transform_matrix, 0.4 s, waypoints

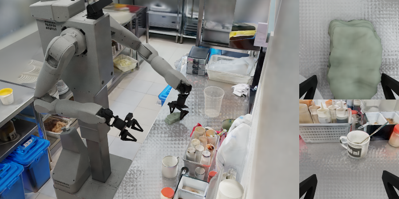R 447 -247 181, 93 0 -36, 0 -100 0, 89. L 540 200 26, -16 -30 -94, -87 49 0, 90. Camera 978 -1419 1302, -30 77 -56, 93 37 0
right matrix: 0.364 -0.005 0.932 0.447 -0.002 -1.000 -0.005 -0.247 0.932 0.000 -0.364 0.181; gripper: 0.089
left matrix: -0.459 -0.873 -0.164 0.540 -0.821 0.488 -0.298 0.200 0.340 -0.002 -0.941 0.026; gripper: 0.090

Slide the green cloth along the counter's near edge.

right matrix: 0.364 -0.005 0.931 0.446 -0.002 -1.000 -0.005 -0.246 0.931 0.000 -0.364 0.179
left matrix: -0.460 -0.872 -0.169 0.539 -0.819 0.490 -0.298 0.197 0.343 0.001 -0.939 0.024
